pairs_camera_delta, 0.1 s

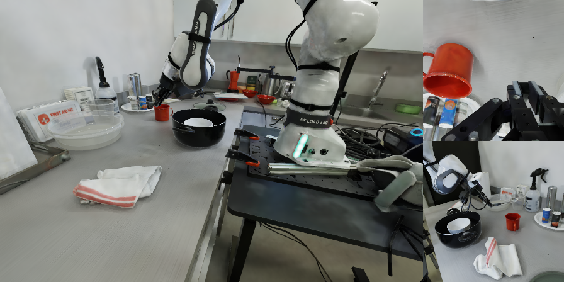R -254 -177 804, -54 59 60, -46 39 -80, 16. Camera 355, 7 -89 -45

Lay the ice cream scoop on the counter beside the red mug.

position x=+8 y=-20 z=+34 rotation rx=-0.7 ry=-0.3 rz=+1.4 grip=-15
